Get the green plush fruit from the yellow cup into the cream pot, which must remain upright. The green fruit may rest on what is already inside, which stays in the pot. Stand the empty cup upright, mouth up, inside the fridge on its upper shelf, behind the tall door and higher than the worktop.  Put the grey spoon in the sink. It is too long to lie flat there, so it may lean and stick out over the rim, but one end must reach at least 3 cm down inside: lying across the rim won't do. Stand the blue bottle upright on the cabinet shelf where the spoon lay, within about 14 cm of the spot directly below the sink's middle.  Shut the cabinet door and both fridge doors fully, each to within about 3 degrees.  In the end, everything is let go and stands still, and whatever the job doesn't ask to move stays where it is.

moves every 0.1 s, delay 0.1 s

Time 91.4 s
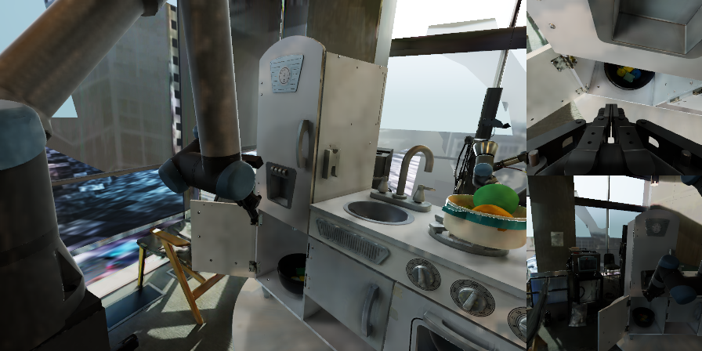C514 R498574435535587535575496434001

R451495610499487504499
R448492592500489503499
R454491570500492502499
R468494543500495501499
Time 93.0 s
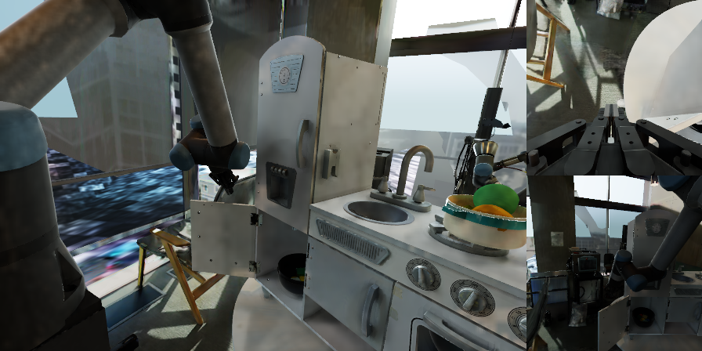C514 R476574481524588540586500449001

R499515496
R499515493
R498515491
R499514491
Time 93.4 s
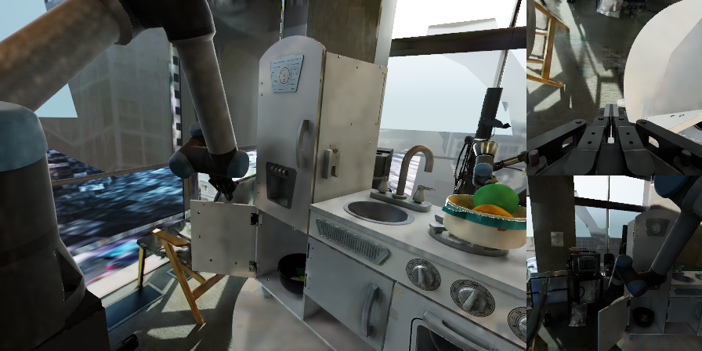C514 R475579479524588541586500449001

R498509489
R498505485500501500499
R497502482
R497500483500502500499
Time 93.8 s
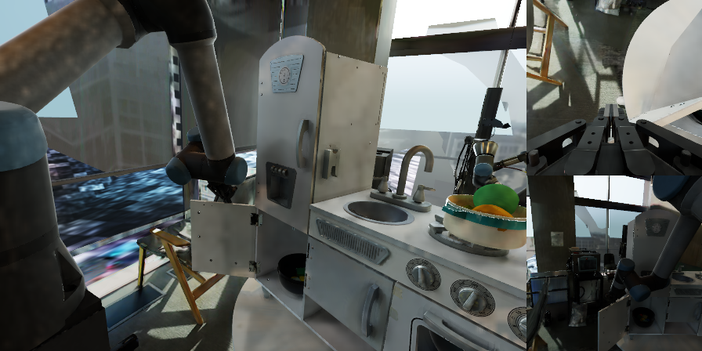C514 R474583475524588540586500448001

R498498489
R499497489
R500497488501501500499
R499497483501502499499
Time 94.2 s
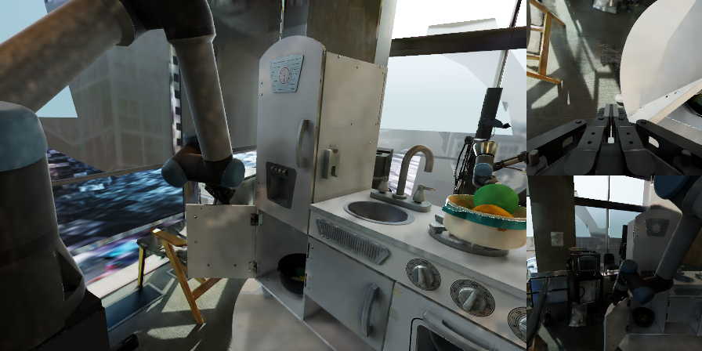C514 R474583470525588540585500447001

R499496484501503499499
R499496489
R501496490
R502496488501501500499
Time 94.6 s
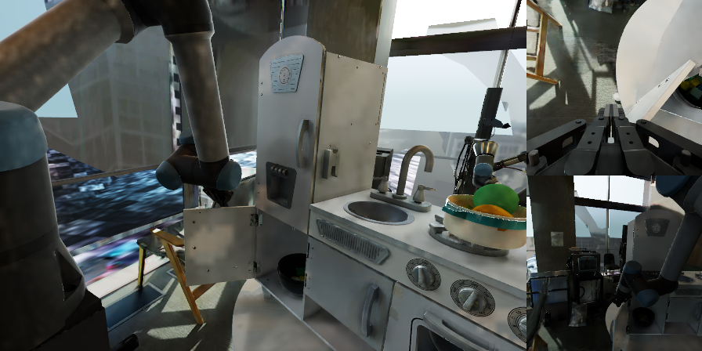C514 R473583465526588539583500445001

R503496483501502500499
R502496483501503500499
R502497489
R503497490
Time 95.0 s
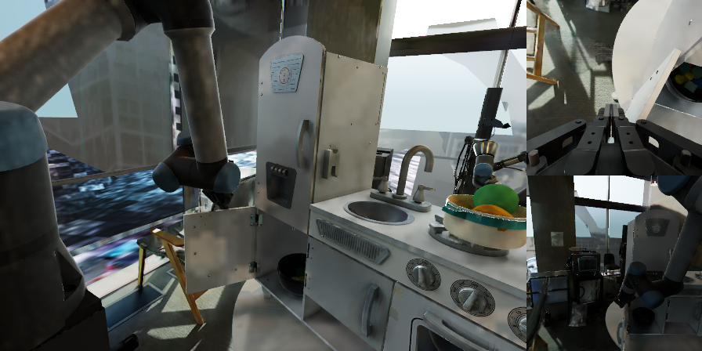C514 R474583460527588539582500443001

R505497489501502499499
R506497484
R506496484501503499499
R505496490
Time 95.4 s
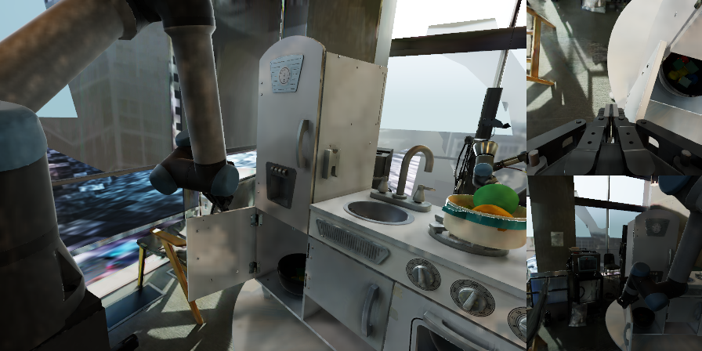C514 R475583455529588539581500441001

R506496491
R507497490500502500499
R509497486
R509497486501503500499
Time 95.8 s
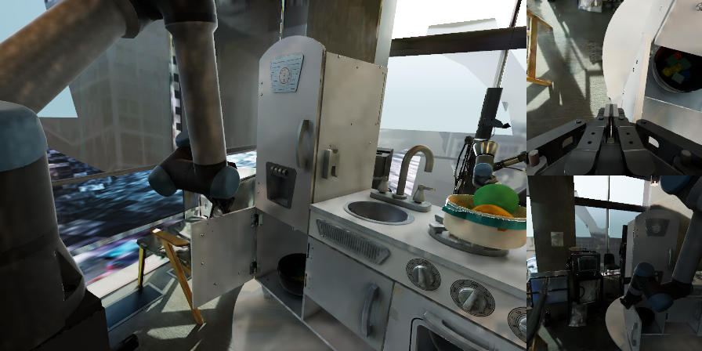C514 R477583451529588538579500439001

R507496490
R508496491
R509497491501502499499
R512497488
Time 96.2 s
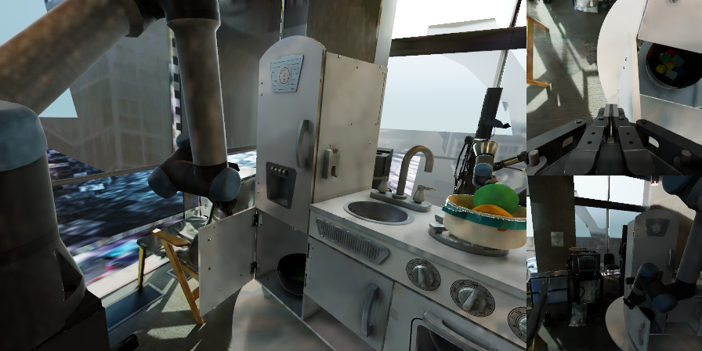C514 R480583447530587538578500437001

R512497488501503499499
R508498491
R509498492500502500499
R510498492500502500499
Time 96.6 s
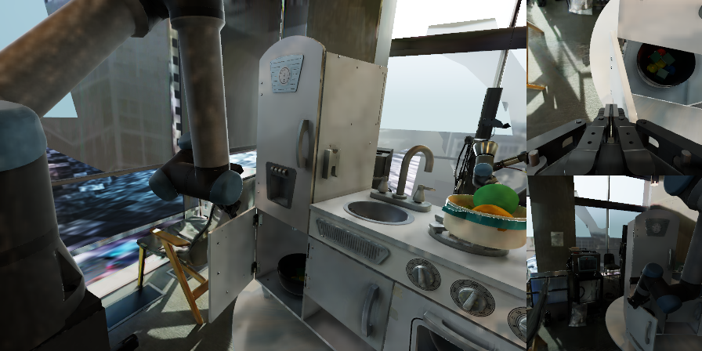C514 R483583444532587538576500435001

R514498490501503499499
R513497490501503499499
R509498493
R509498492501501499499
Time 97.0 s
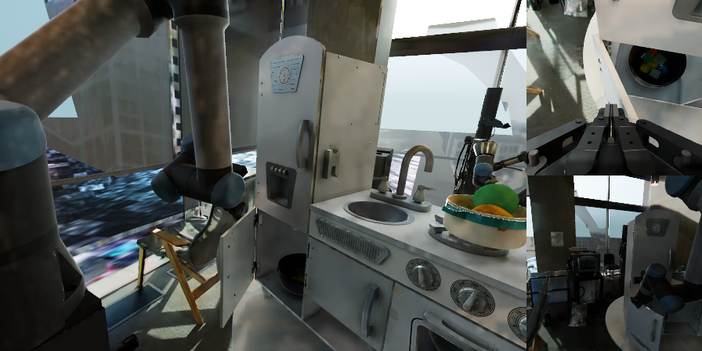C514 R488583441534587537574500432001

R510498491502501499499
R513499488502502498499
R512500488501503499499
R508500491
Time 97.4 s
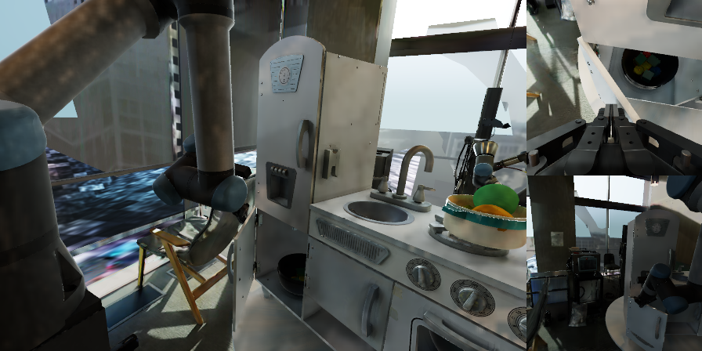C514 R491582437536585538572500431001

R508500491501502499499
R509499490502502498499
R512499488502502497499
R512499487502502498499
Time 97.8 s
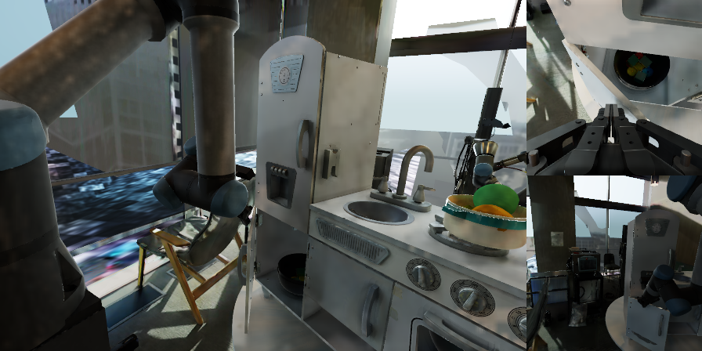C514 R495582434539584538570500429001

R508500492
R509500492501502499499
R511500494501502498499
R515500491502502498499
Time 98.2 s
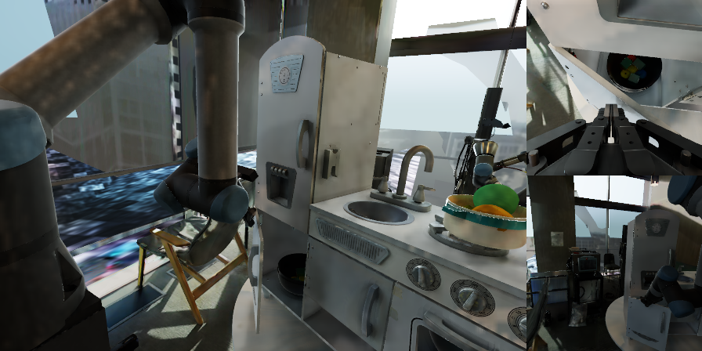C514 R498582431541582539569500427001

R515500492502502498499
R510500494
R510500495501501498499
R512500494501501498499
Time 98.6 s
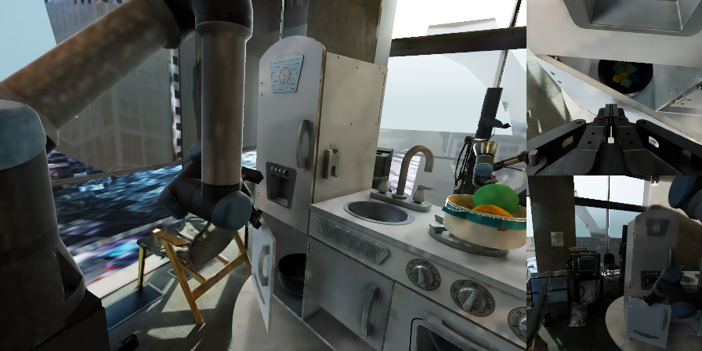C514 R503582429544581540567500426001

R516500493502502498499
R515500493502502498499
R510500495
R511500496501501499499
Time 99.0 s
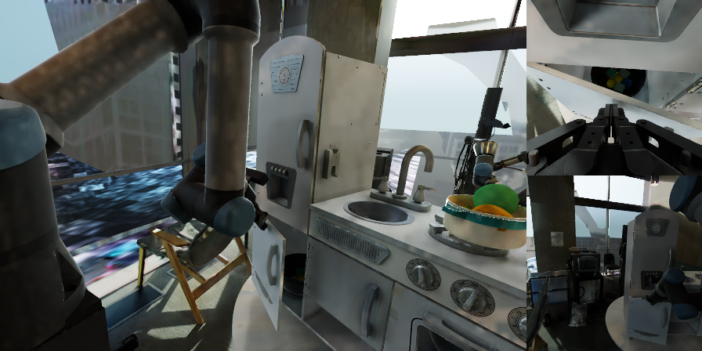C514 R508582427547579540565500424001

R513499497501502499499
R517499497501503498499
R516499497502502497499
R511500498
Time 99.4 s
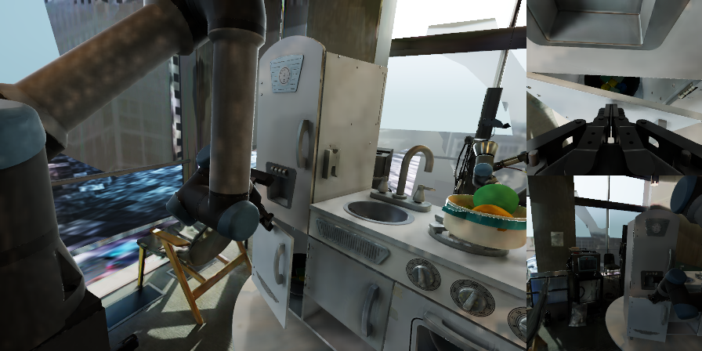C514 R513582426549577540563500423001

R511500498501501499499
R513500498501502499499
R517500497501502498499
R517499497502502498499
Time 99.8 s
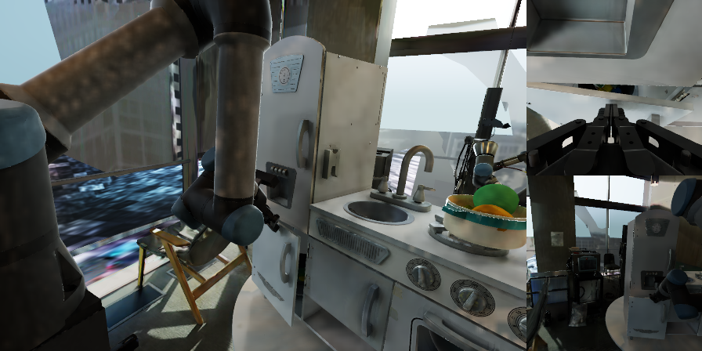C514 R517582425551576540562500421001

R512499500
R508499502
R504500503
R503500502
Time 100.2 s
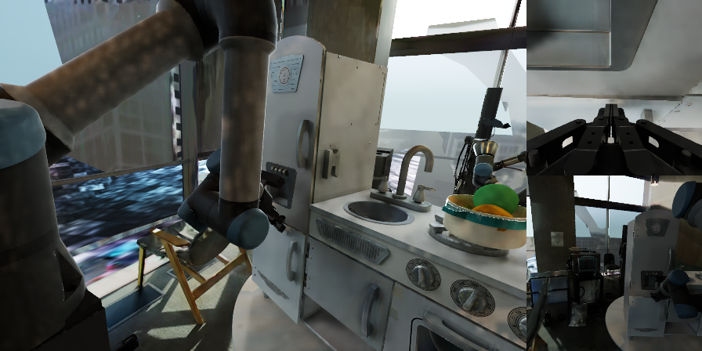C514 R521582425553574541561500420001

R502500502
R502500501
hold
hold
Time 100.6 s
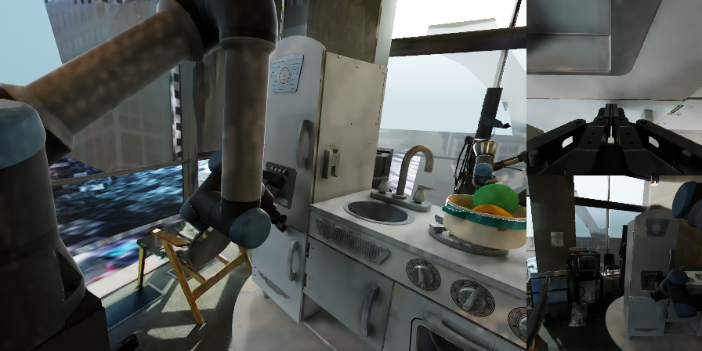C514 R522582426553574541561500420001

R496498497
R492497494
R490492493500500500540
R491487494500500499540
R492484495500500499540
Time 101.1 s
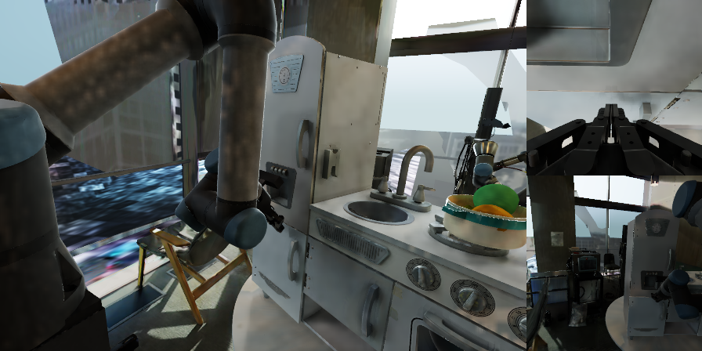C514 R520581424553575540561500420008

R492484494500500499540
R494483495500500500540
R494482496500500500540
R495481497501500500534
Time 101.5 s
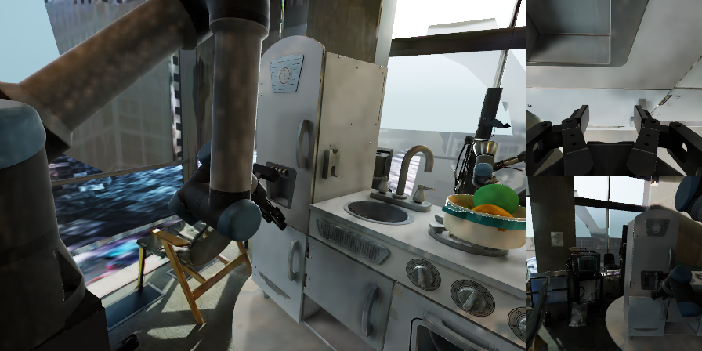C514 R517576422553575540560500420057

R495482497501500500521
R496484497501500500509
R498489499
R499494499
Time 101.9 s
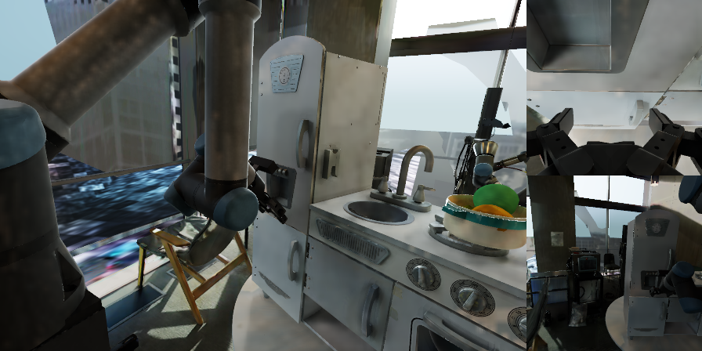C514 R515571421553575540560500420085

R500497500
R500498500
R500498500
R500497500
R500498500
hold
